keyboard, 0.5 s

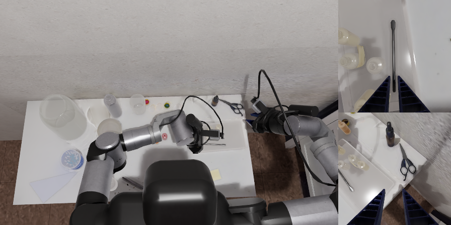R 339 1141 376, -44 80 41, 68 0 73, 33. L 142 1238 285, 42 91 -1, -4 1 -100, 16. Camera 1254, 0 94 33, 100 0 0

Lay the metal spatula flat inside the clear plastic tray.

L> r25
